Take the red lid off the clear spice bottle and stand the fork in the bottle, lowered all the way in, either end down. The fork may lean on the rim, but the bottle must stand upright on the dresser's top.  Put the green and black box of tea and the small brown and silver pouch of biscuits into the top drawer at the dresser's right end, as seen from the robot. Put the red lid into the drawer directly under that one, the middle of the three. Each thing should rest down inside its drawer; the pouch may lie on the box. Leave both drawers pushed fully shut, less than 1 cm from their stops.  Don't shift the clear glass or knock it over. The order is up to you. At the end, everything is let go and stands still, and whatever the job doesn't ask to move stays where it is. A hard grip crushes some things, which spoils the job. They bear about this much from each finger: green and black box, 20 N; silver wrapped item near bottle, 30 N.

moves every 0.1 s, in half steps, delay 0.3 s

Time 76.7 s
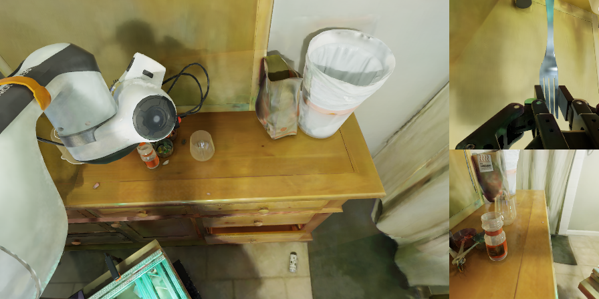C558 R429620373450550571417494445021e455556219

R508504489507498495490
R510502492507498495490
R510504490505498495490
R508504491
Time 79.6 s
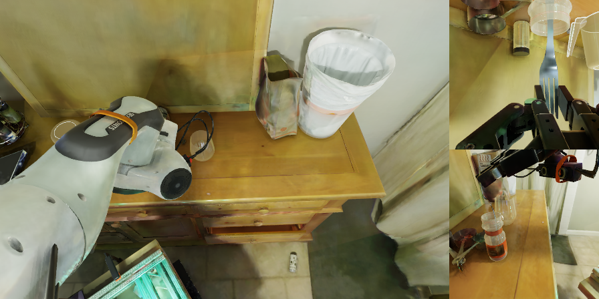C558 R432656366449548572419500442021e457555231

R496516501498498500528
R493512503498498500528
R493510503498500500528
R493512503498500500520
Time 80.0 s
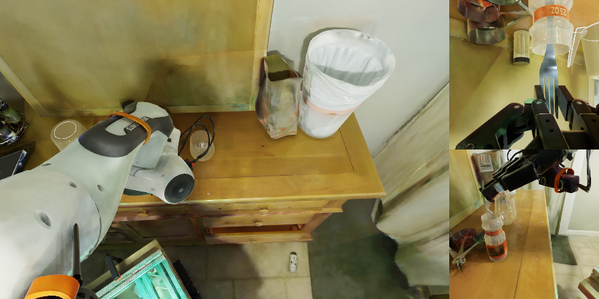C558 R432661366449548571419500442021e458555235

R504500487498500500512
R518488469
R534472447
R545456429
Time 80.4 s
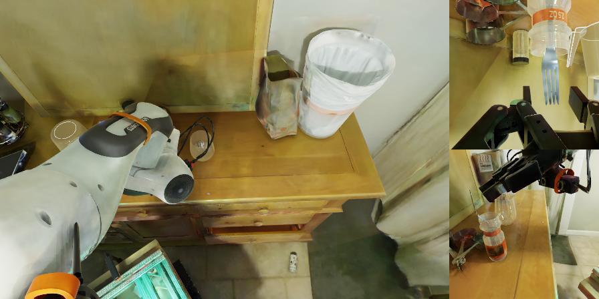C558 R431662365449548571419500442050e458555234

R548450425
R545450427
R528462444
R513476460
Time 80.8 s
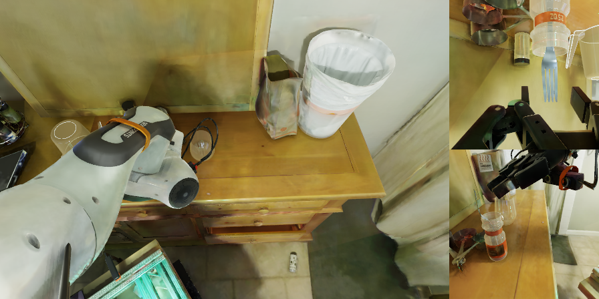C558 R436660361449548571419501441050e457555229

R503488472
R497494481
R497498485495498503500
R496496489
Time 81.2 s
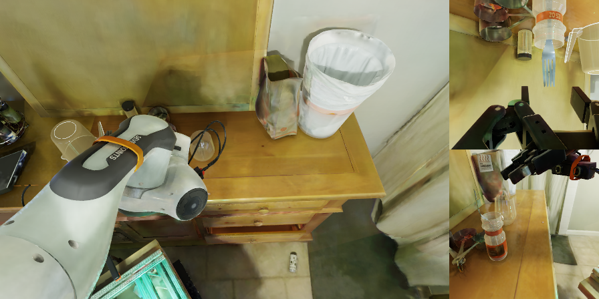C558 R441655355450548572419502442050e454556218

R497496493
R499496496
hold
hold
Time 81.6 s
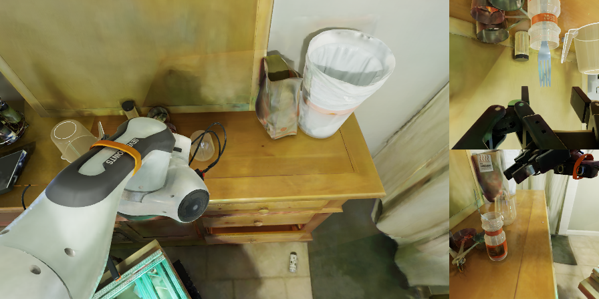C558 R440655354449548571419500441050e454556216

hold
hold
hold
hold
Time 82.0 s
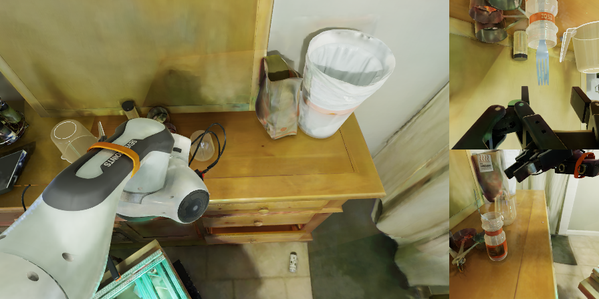C558 R440654353449548571419500441050e454556215

hold
hold
hold
hold
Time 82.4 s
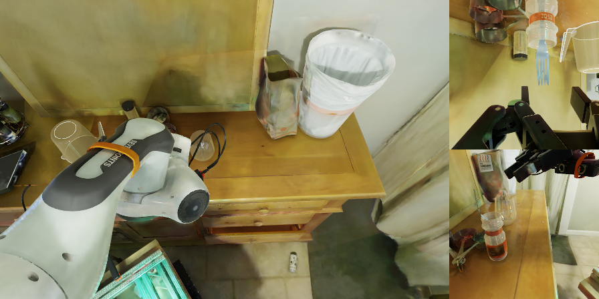C558 R440654353449548571419500441050e454556215

hold
hold
hold
hold
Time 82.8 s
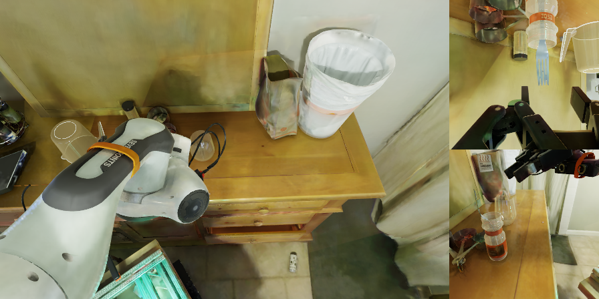C558 R440654353449548571419500441050e454556215

hold
